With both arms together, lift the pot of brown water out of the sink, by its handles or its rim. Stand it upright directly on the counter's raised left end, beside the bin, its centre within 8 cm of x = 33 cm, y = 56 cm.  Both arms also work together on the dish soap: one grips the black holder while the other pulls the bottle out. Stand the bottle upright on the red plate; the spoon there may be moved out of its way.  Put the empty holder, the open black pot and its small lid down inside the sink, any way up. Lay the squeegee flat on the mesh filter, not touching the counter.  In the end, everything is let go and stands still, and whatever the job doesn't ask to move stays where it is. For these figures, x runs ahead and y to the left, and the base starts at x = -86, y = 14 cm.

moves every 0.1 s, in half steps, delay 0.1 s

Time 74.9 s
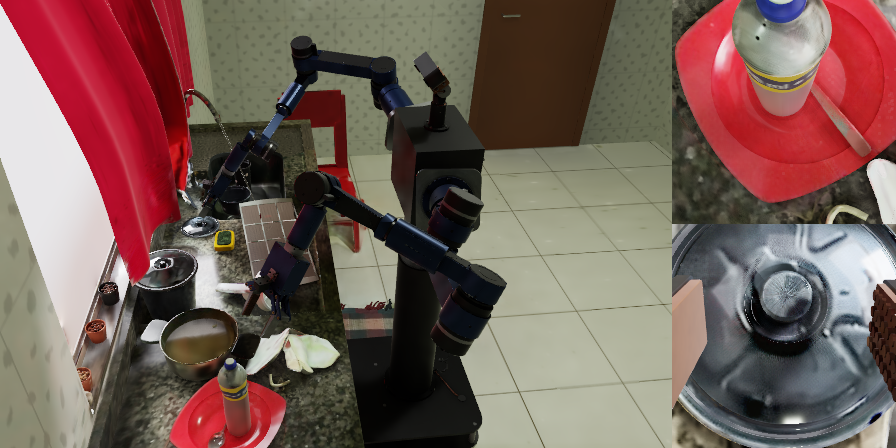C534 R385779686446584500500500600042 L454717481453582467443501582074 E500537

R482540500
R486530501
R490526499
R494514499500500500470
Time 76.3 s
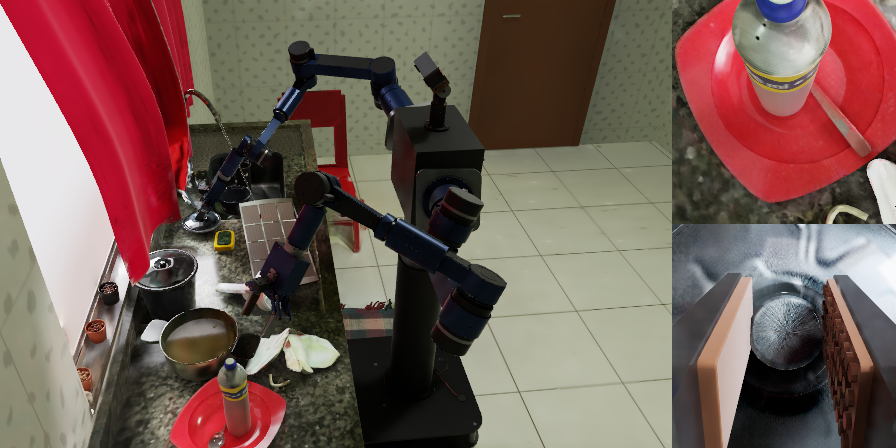C534 R384780687446584501500499600021 L454717481453582467443501582074 E500537

R498494500
hold
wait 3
R511500517
R519498534
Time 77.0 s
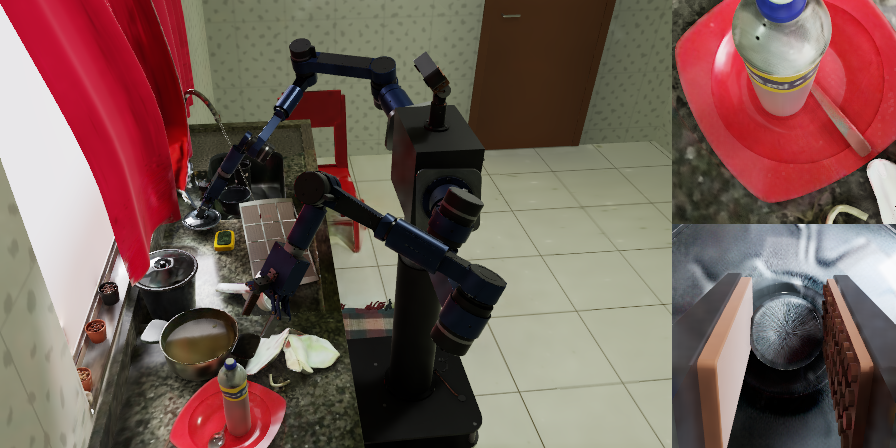C534 R384778687446584500500500600021 L454717481453582467443501582074 E500537

R535492561
R545490586500504500490
R549492607
R545494625
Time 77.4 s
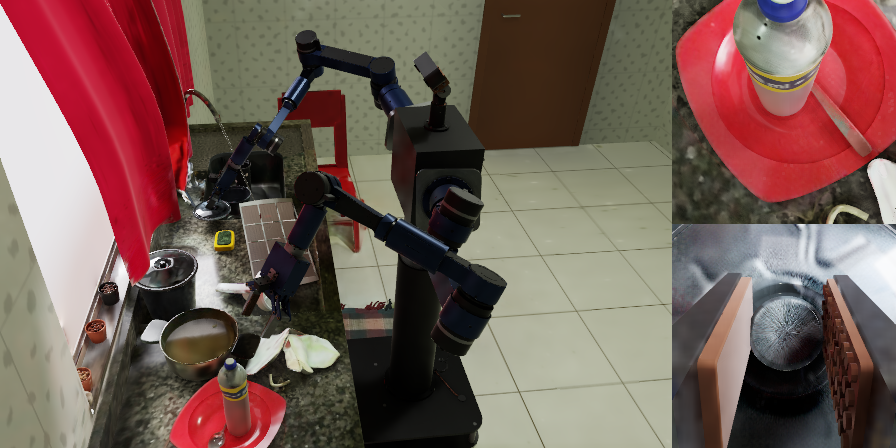C534 R393777704446584501501500600021 L454717481454582467443501582074 E500537

R537502630502506500490
R528506635502506500490
R515524622
R506538613500506500490
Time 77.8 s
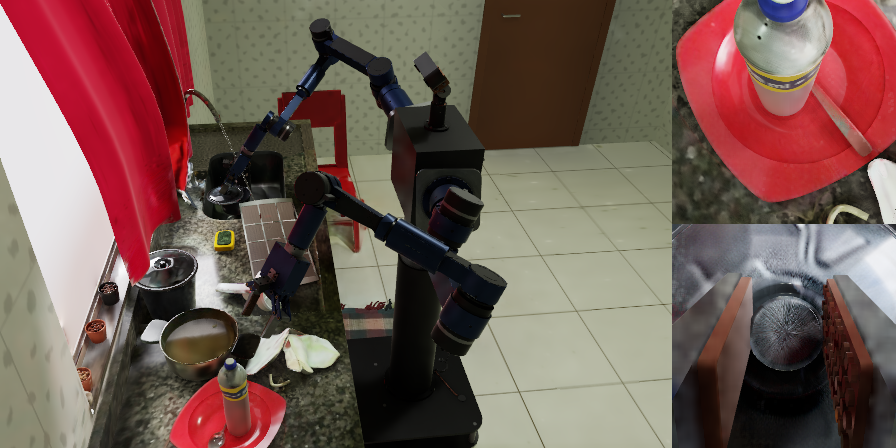C534 R400779730446584502503500600021 L454717481454582467443501582074 E500537

R504568587
R502594562
R503610536
R501614516
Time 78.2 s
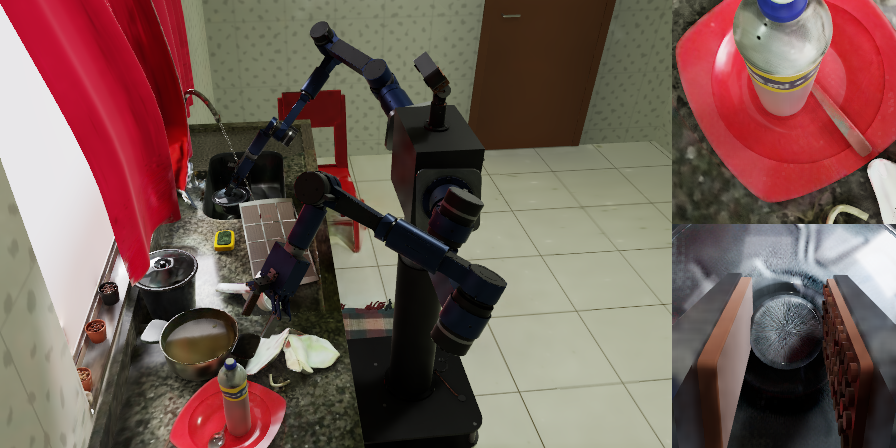C534 R399796744445584503505500600021 L454717481454582467443501582074 E500537

R501616506
R500616502
R502602498
R504590496
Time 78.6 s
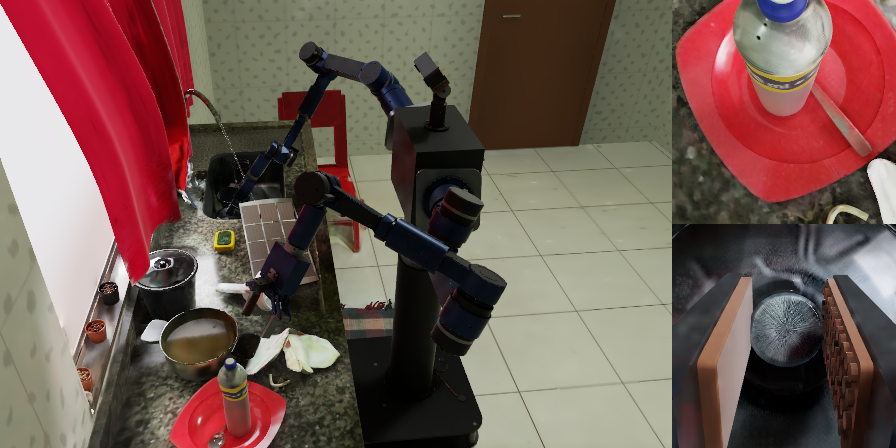C534 R399819745445584503505500600021 L454717481454582467443501582074 E500537

R502562502
R504540498
R502520498500500498520
R500504500500500500520
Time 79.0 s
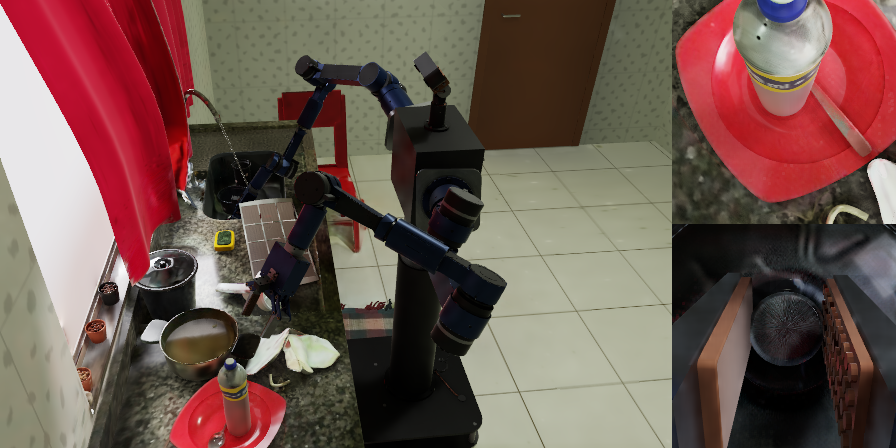C534 R399829745446584503505499600024 L454717481454582467443501582074 E500537

R500500500500500500516
hold
hold
hold
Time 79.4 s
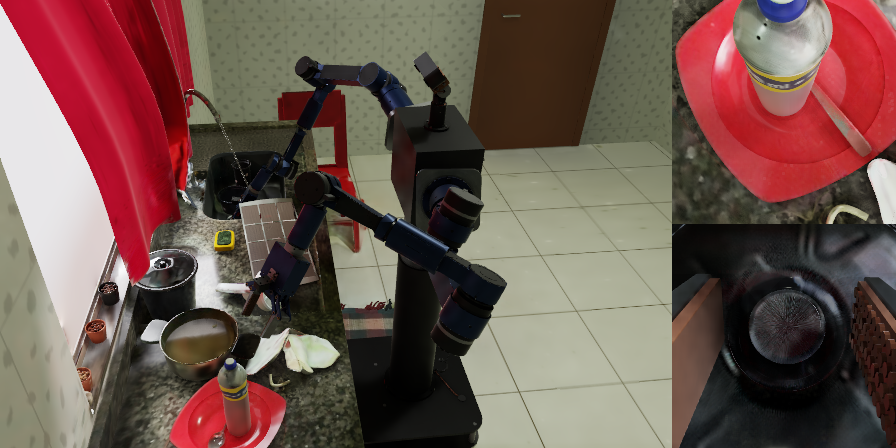C534 R399829745446584503505499600039 L454717481454582467443501582074 E500537

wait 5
R502482498
R506466499
R506438499500500502500
R508416499500500504500
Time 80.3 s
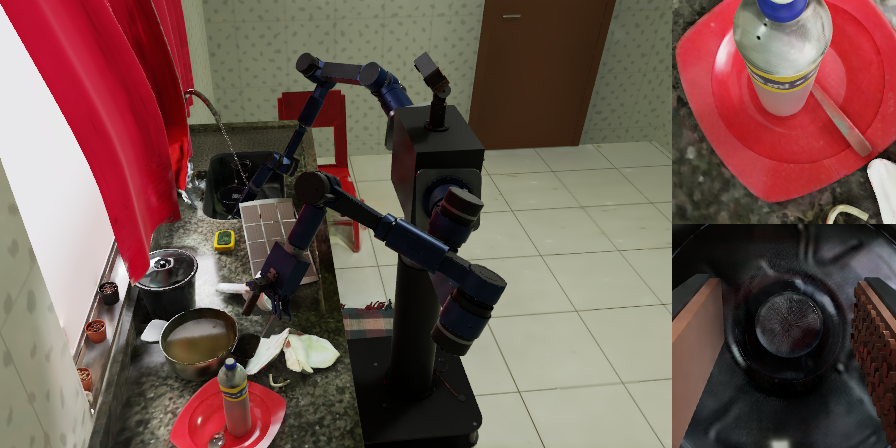C534 R401822744446584503505499600039 L454717481454582467443501582074 E500537

R501396488501502508509
R491384487501504512509
R485380483501502514513
R482380482503500514508
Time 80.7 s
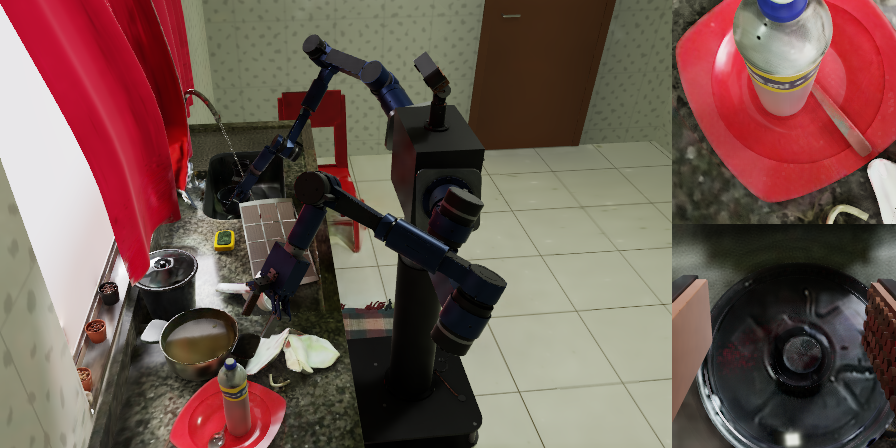C534 R400799742440580505507499600049 L454717481454582467443501582074 E500537

R472382477503494514526
R464384475505488516523
R454388472508482519516
R445394469510476519500
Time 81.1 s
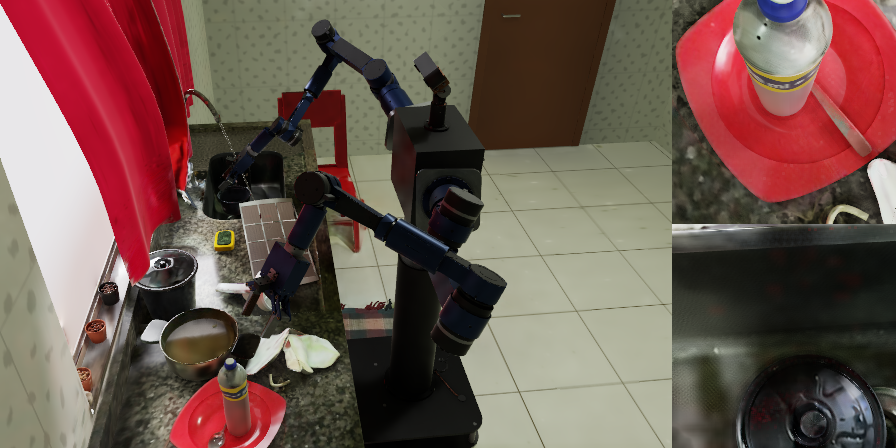C534 R394777737432573503500496600073 L454717481454582467443501582074 E500537

R446410473511476517500
R450426475511476515500
R463450483507482511500
R477468490505490507500
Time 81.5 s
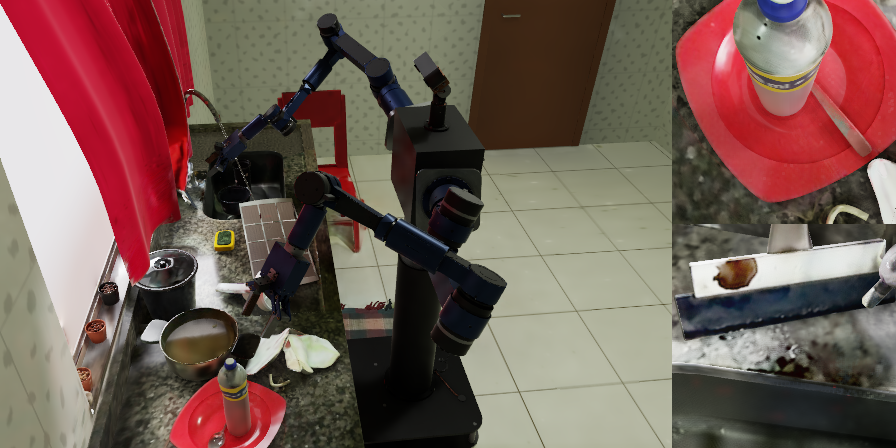C534 R383759730424565495483487598075 L454717481454582467443501582074 E500537

R488486495504496502500
R496496498
R500500500
hold
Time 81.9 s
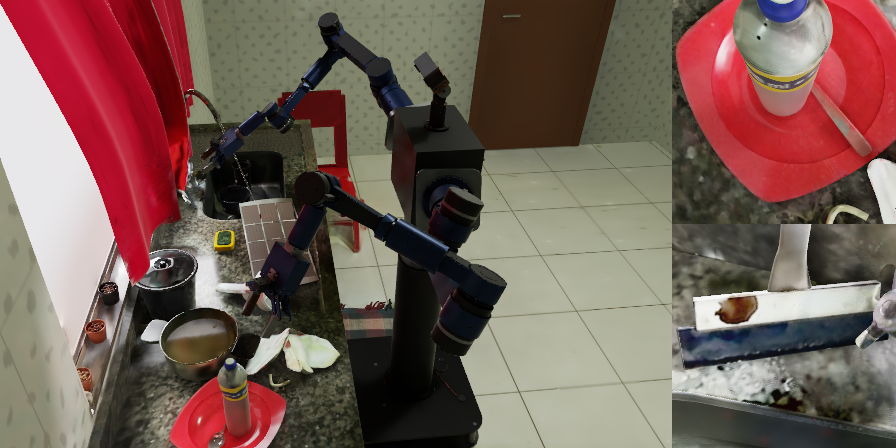C534 R381755730423563494480485597075 L454717481454582467443501582074 E500537

hold
R486514499500498500494
R472528500500496500494
R454544498500496500483
R436554496500498500487
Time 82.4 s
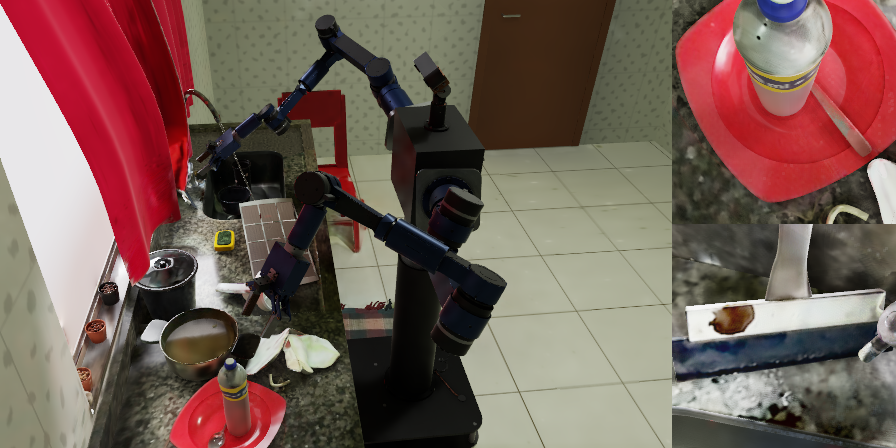C534 R374760730422563492478485596065 L454717481454582467443501582074 E500537

R424550495500498500480
R423542487500498500488
R435536488500500500489
R445534489
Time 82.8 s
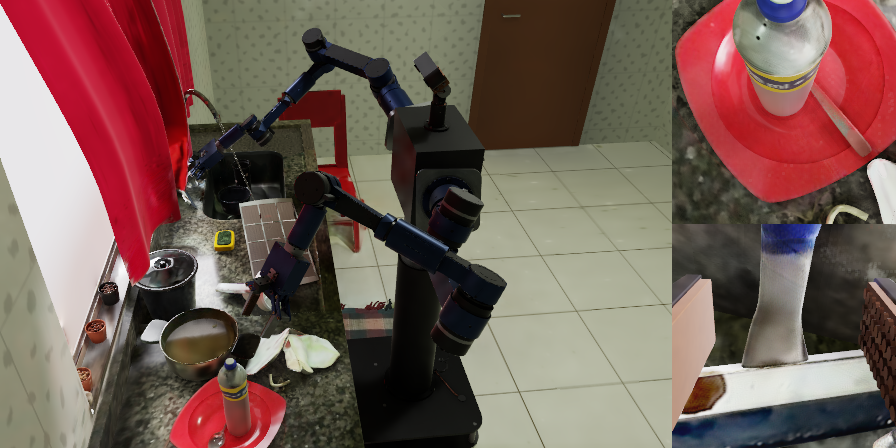C534 R360768729422562492477484596044 L454717481453582467443501582074 E500537

R461528492
R473522492
R487514493500500500468
R498504498500500500468
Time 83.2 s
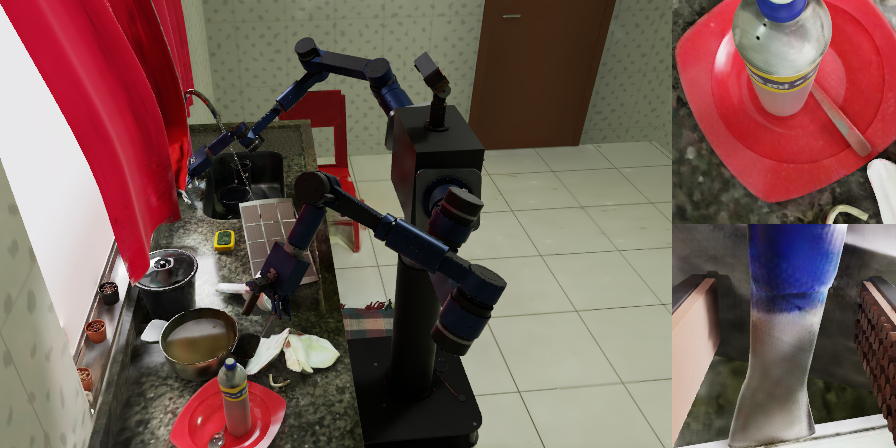C534 R352774728422563492478485596031 L454717481453582467443501582074 E500537

R502502500498500500479
R500500500500500500485
R500500502500500500485
R500500500500500500485
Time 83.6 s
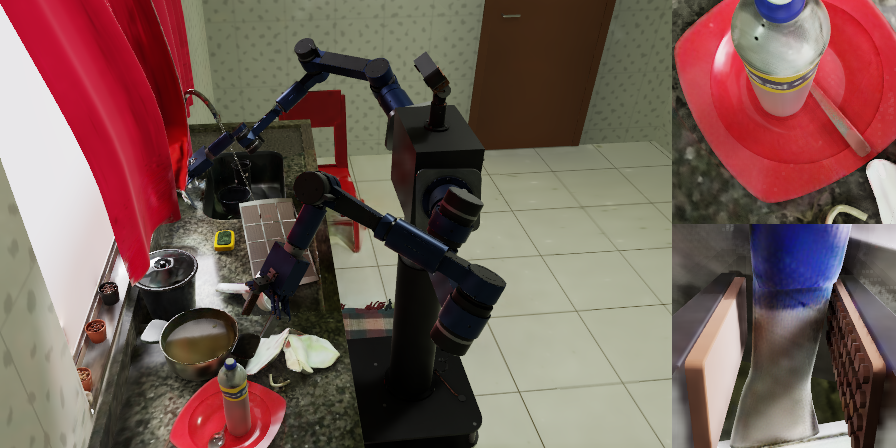C534 R352774727422562491477485596025 L454717481453582467443501582074 E500537

R505500484
R511498471
R518494459
R522490450
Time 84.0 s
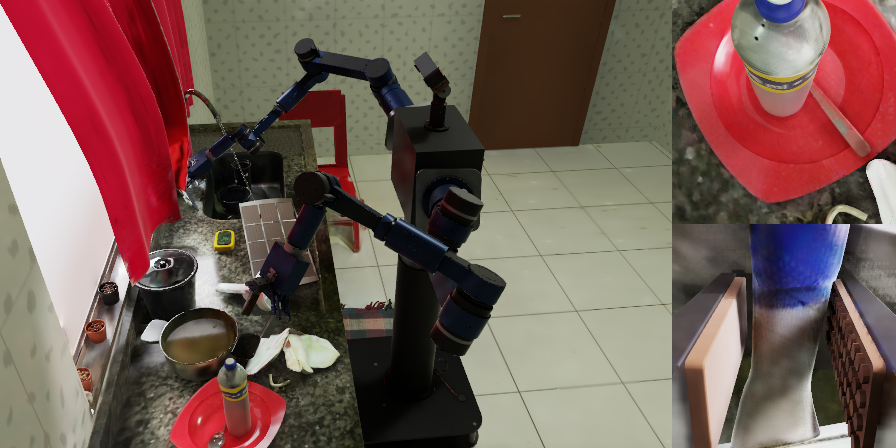C534 R354774723423563492478485596025 L454717481453582467443501582074 E500537

R518490457
R515490469
R507494487
hold
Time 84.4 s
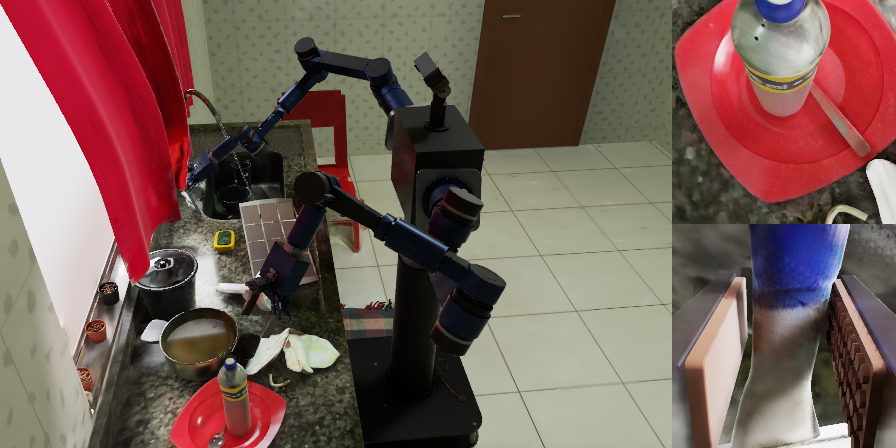C534 R358772715423563491477485596025 L454717481453582467443501582074 E500537

hold
hold
R516498495
R533496491
R560492483
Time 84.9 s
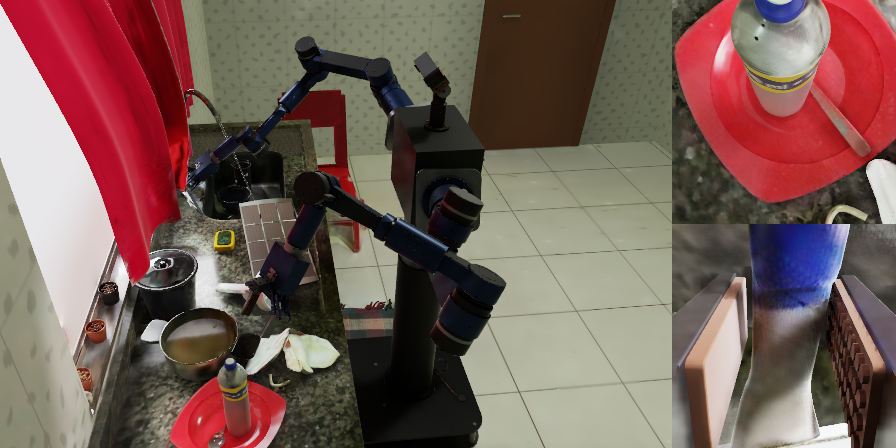C534 R360772715423563492477485596025 L454717481453582467443501582074 E500537

R582488475
R605488467497508492490
R613486470495518486490
R611484466494530475490
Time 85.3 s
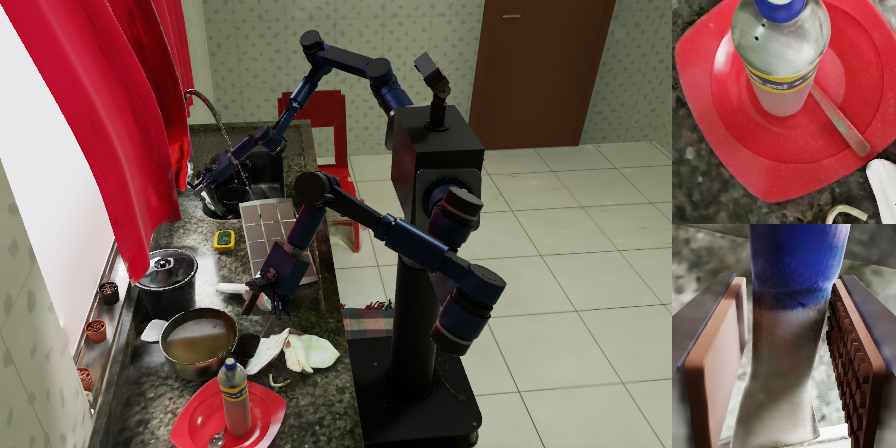C534 R382769709426567496484487598025 L454717481453582467443501582074 E500537

R603484473491542465490
R587486473489544463490
R575490474491544463490
R569492474491544465490
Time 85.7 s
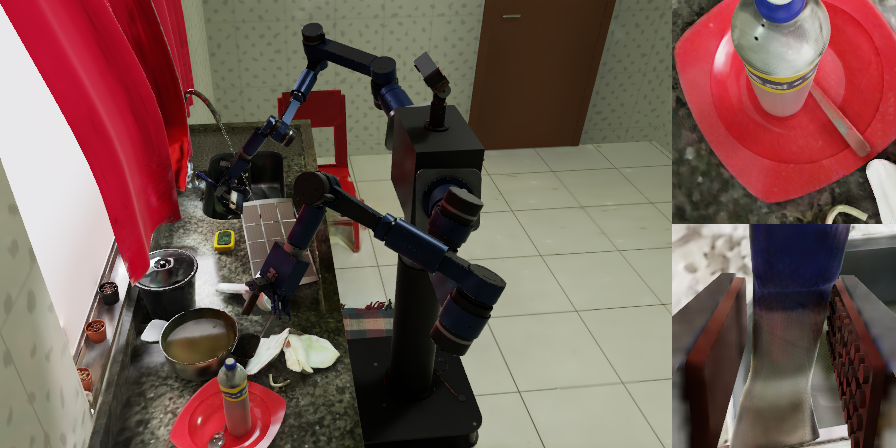C534 R403767705449585513516494599025 L454717481453582467443501582074 E500537

R569494472489544465490
R567500466489544463490
R566504462491544463490
R568514456491546463490
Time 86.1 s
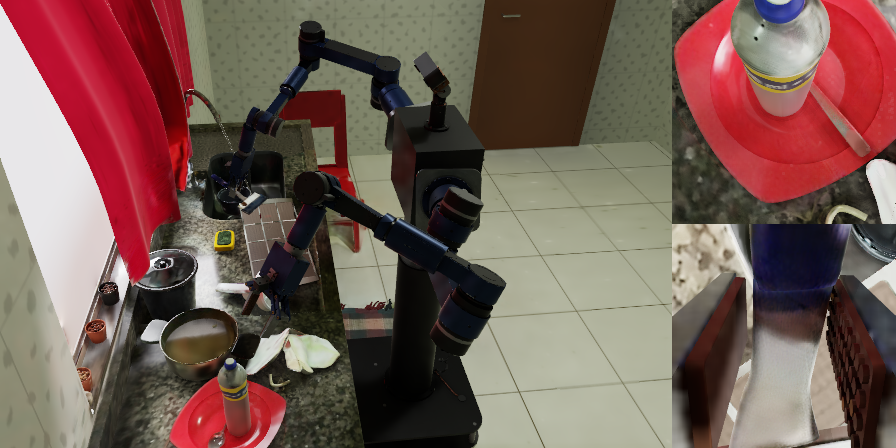C534 R418767698481596519548492587025 L454717481453582467443501582074 E500537

R567520450489546463490
R567528440489546463490
R570534436491546463490
R559542443493538469490
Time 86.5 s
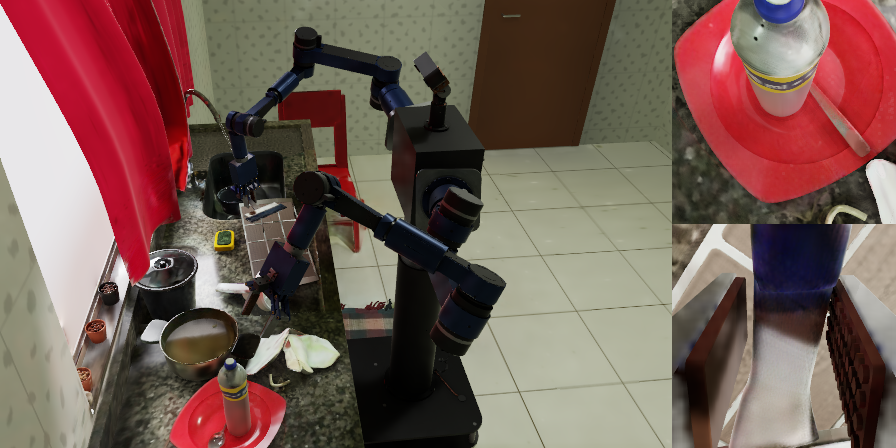C534 R430771688510599514570483569025 L454717481453582467443501582074 E500537

R548548452492530475490
R528556474495516486490
R511564493500504496490
R504550498
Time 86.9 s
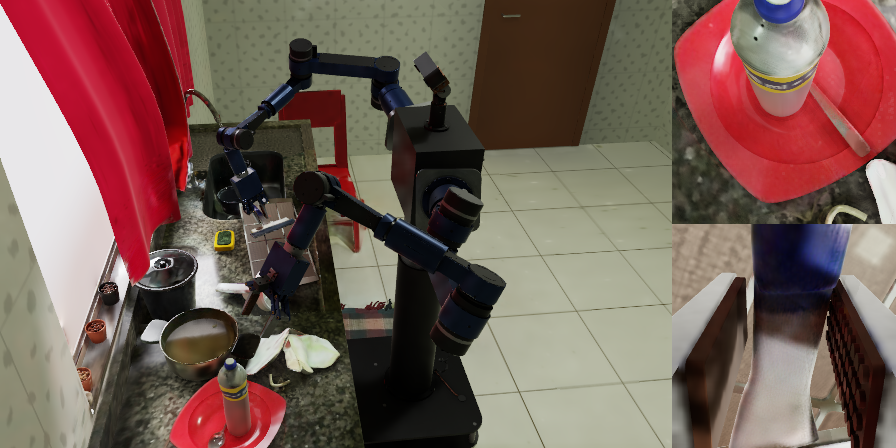C534 R439784679527596506579474556025 L454717481453582467443501582074 E500537

R504534500
R502516500500500500523
R502504500500500500523
R500500500500500500518
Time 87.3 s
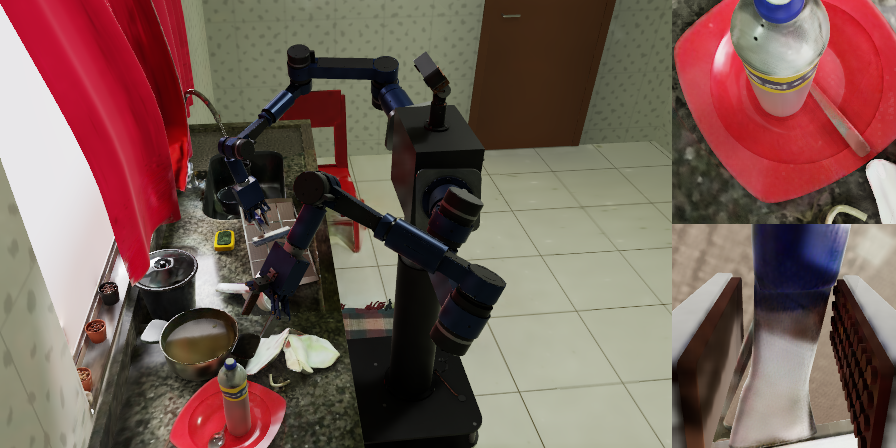C534 R440788679527596506579474556043 L454717481453582467443501582074 E500537

hold
hold
hold
hold
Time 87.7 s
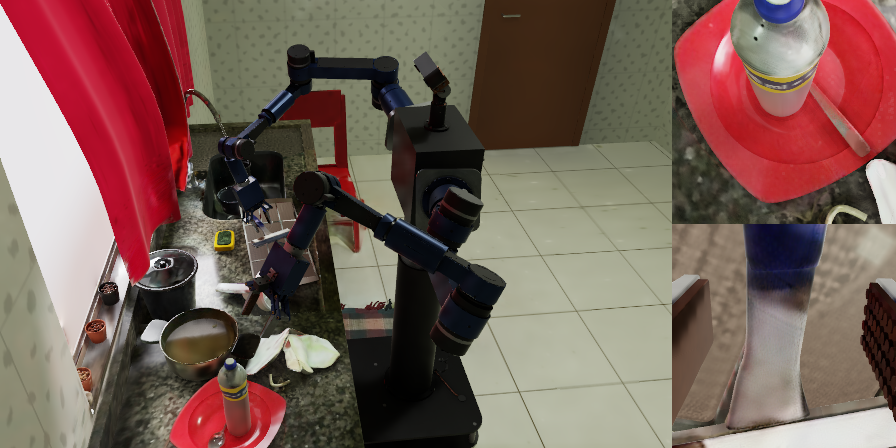C534 R440788679527596506579474556045 L454717481453582467443501582074 E500537

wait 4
R496486500
R494470499
R500446502499496508500
R508428505501492516500
R525412510504484526500
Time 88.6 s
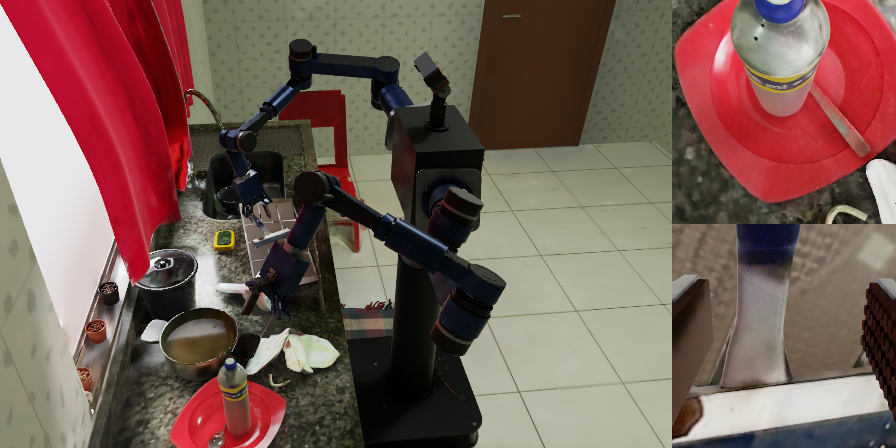C534 R440778680522597508579478558045 L454717481453582467443501582074 E500537

R541404514505478537500
R539412513503478536500
R531424515503482530500
R517446512502488522500
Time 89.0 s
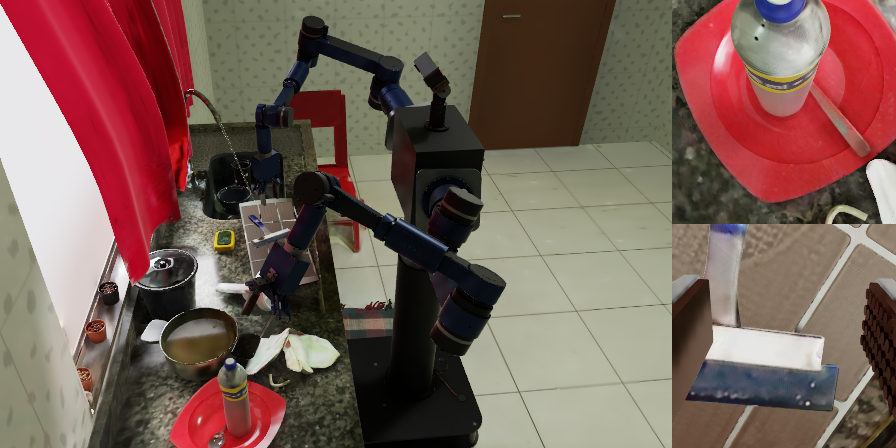C534 R448759682495599512573495568045 L454717481453582467443501582074 E500537

R514468505501492514500
R508484501501496506500
R500496500
hold
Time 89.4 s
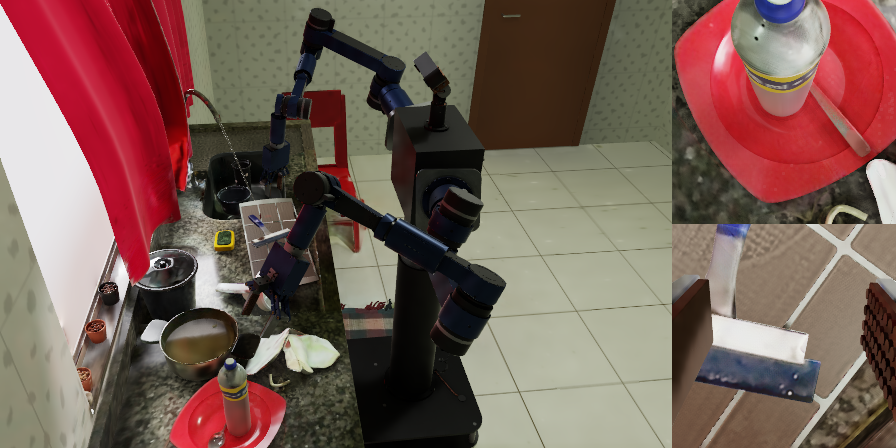C534 R450755683489599512570499571045 L454717481453582467443501582074 E500537

hold
hold
hold
hold
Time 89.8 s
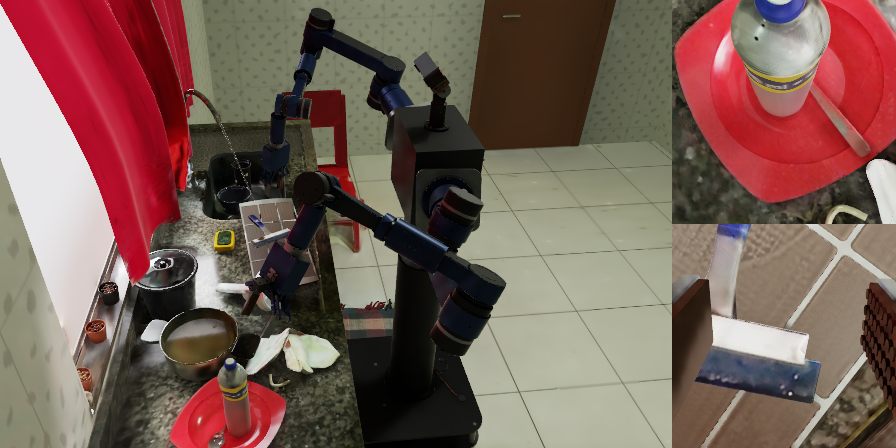C534 R450755683489599512570499571045 L454717481453582467443501582074 E500537

hold
hold
hold
hold
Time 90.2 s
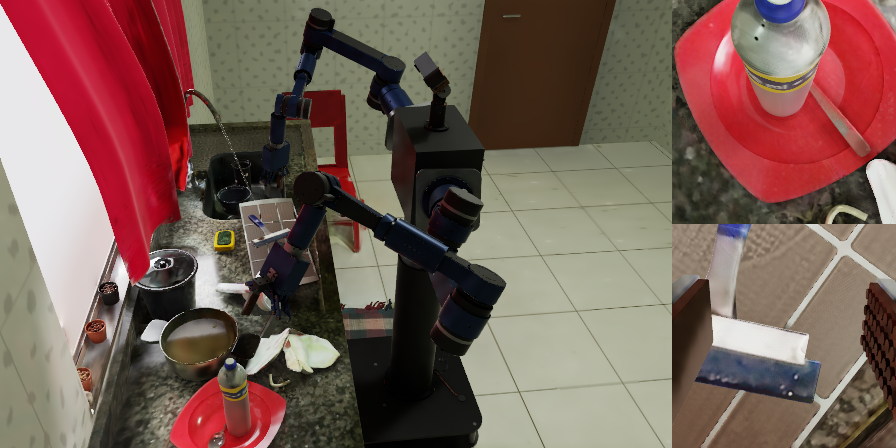C534 R450755683489599512570499571045 L454717481453582467443501582074 E500537

hold
hold
hold
hold
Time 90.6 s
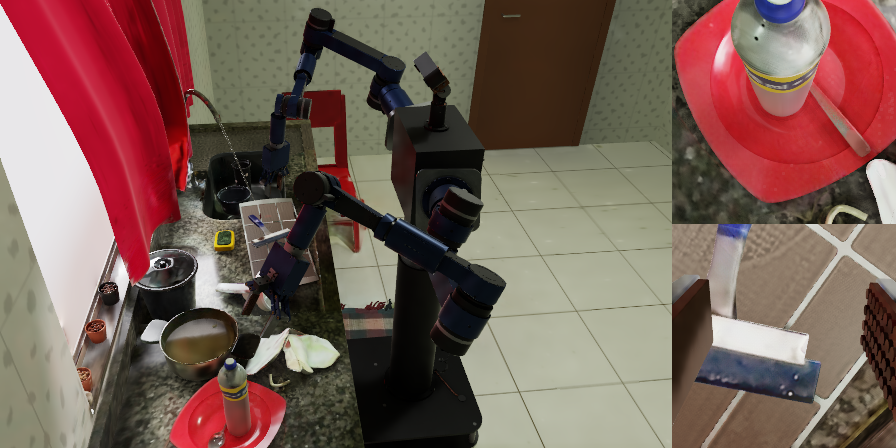C534 R450755683489599512570499571045 L454717481453582467443501582074 E500537

done
